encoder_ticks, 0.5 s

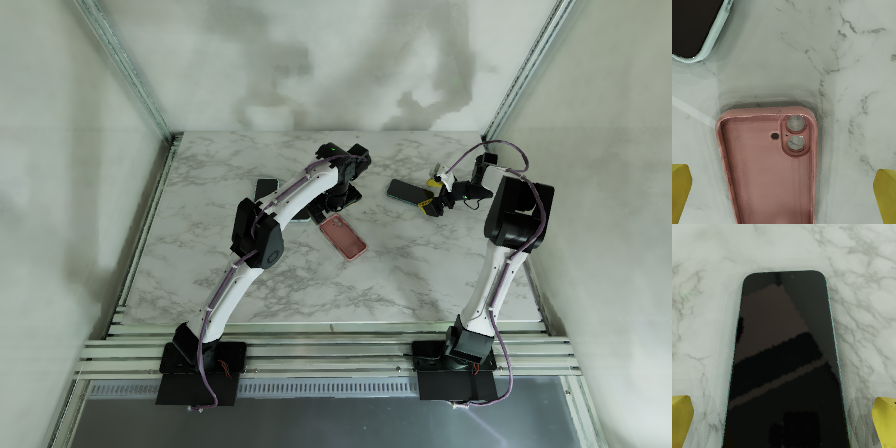R joints -16 133 94 -42 -53 -77, 475 -305 31, 32 74 -59, 91 -41 -2, 92. L joints -40 147 144 -84 -6 -76, 388 -12 67, 10 5 -99, 57 -82 1, 92. Camera -110 -8 851, 50 -1 -87, -1 -100 1
1872,3557,3112,1575,1443,1172,92,1588,3724,3686,1093,1979,1183,92

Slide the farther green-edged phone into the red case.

1872,3557,3112,1575,1444,1172,93,1591,3701,3566,1167,1981,1152,92
